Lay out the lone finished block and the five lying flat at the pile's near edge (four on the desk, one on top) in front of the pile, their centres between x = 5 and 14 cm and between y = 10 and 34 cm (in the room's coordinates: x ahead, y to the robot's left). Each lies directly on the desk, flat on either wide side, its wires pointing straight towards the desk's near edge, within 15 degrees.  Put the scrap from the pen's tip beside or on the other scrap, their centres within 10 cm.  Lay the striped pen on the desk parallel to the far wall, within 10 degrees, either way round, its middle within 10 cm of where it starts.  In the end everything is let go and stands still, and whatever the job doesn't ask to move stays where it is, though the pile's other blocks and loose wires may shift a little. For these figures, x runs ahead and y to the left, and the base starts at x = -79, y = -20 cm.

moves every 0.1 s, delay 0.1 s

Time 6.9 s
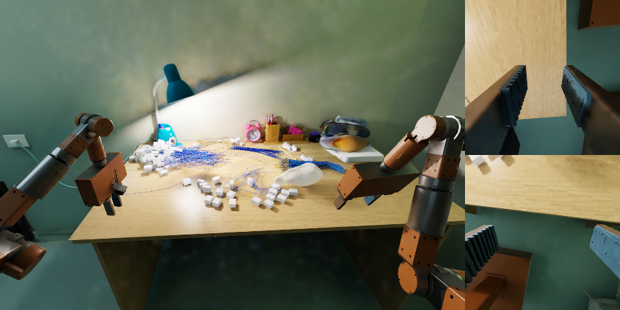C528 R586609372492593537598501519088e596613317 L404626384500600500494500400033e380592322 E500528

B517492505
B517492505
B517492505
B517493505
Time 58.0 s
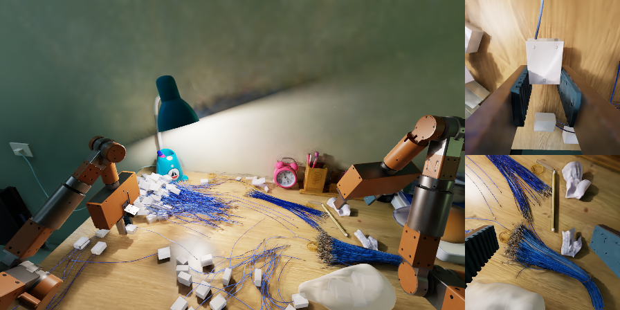C528 R586606375492593537598501519088e597609321 L415634378500600500479500402024e387605320 E500528

L498501493500518500490
L499500493500519500490
L499500493500519500490
L499500493500518500490
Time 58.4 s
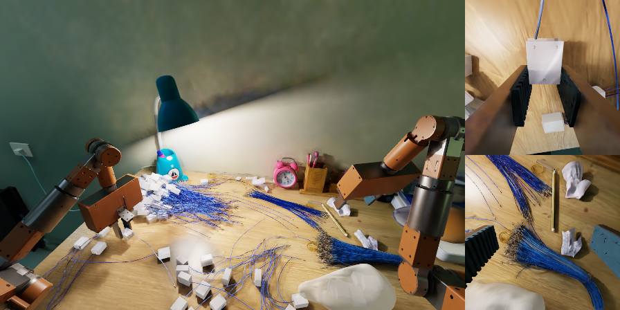C528 R586606375492593537598501519088e597609321 L415634375500600500452500412024e383605319 E500528

L499501493500518500490
L499501493500519500490
L498500493500518500490
L498500493500518500490
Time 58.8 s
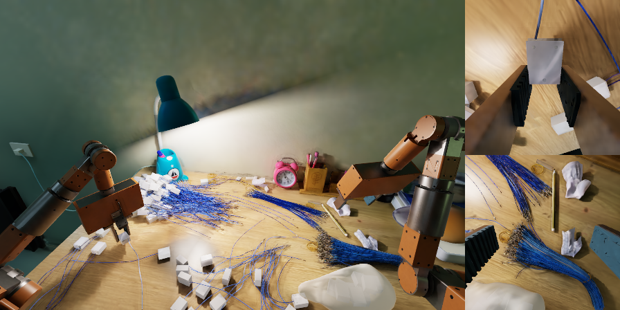C528 R587606375492593537598501519088e597609321 L414635372501600500429500430024e379605318 E500528

L499501493500519501490
L499500493501518501490
L499501493500518500490
L499502493500519500490
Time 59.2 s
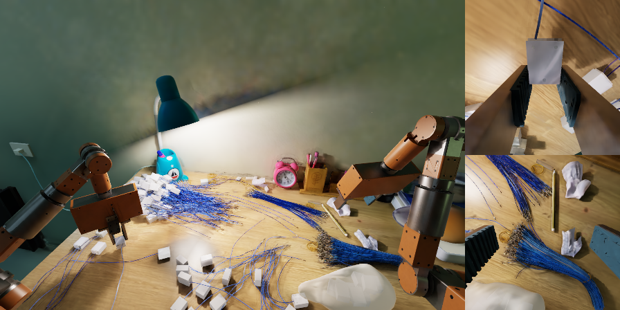C528 R587606375492593537598501519088e597609321 L414635369500600500412500453024e375604317 E500528

L499503495500518500490
L499504495500518500490
L499505497500519500490
L499506499500519500490
